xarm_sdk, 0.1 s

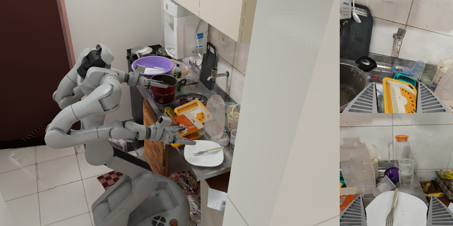R 359 -254 184, 93 1 -36, 1 -100 -1, 119. L 407 252 218, 94 -13 -32, -6 -97 24, 74. Camera -221 -1446 1234, 30 77 -56, 93 -37 0
right.set_servo_cartesian([358.8, -254.3, 184.0, -177.8, -68.7, -1.6])
right.set_gripper_position(842)
left.set_servo_cartesian([407.4, 251.7, 217.8, 143.8, -66.4, 30.5])
left.set_gripper_position(522)

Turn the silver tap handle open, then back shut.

left.set_servo_cartesian([441.3, 247.2, 233.1, 144.4, -69.2, 25.1])
left.set_gripper_position(525)
